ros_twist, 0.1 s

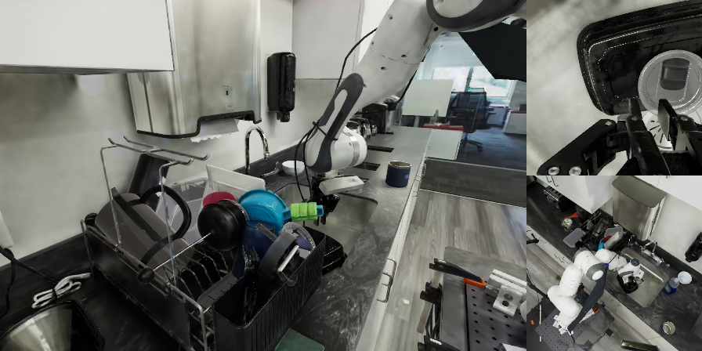R 543 -172 -8, 0 -1 -100, 55 83 0, 23. Camera 256 568 437, 54 -77 -34, -82 -57 -1

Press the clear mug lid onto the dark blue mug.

twist: {linear: {x: -0.001, y: 0.001, z: -0.021}, angular: {x: 0.00, y: 0.00, z: 0.00}}
gripper: {position: 0.023}
